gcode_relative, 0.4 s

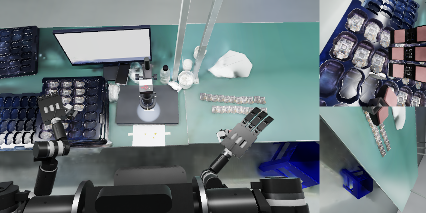R 350 -484 274, 93 0 -36, -1 -100 -1, 117, tips -37 84 167, 68 210 227, 65 238 202, 64 257 170. L 506 447 231, 65 -46 -60, -33 -89 32, 33, tips -21 -99 157, -33 -129 147, -40 -152 126, -39 -170 99. Camera 60 -48 1466, 34 -2 -94, -4 -100 1

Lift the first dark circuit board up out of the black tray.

T2 G91 G1 X0.6 Y0.3 Z-4.6 A0.0 B0.0 C0.0 S32.9
